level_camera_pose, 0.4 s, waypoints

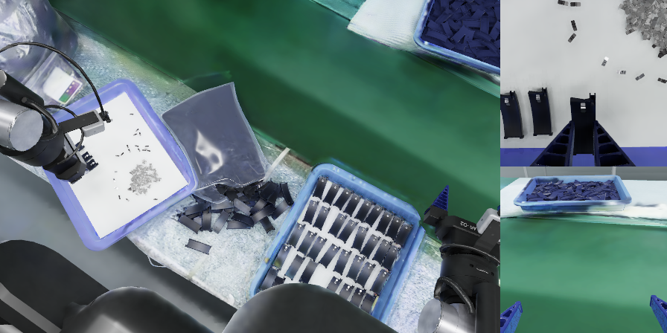R 440 784 214, 37 27 89, 92 -1 -38, 103. L -360 843 303, 15 98 10, 57 -1 -82, 17. Camera 898, 0 94 34, 100 0 0
R610696304537527589592499462103 L410711326515598510557499418017

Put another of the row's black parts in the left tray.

L406720327514598510557500418011
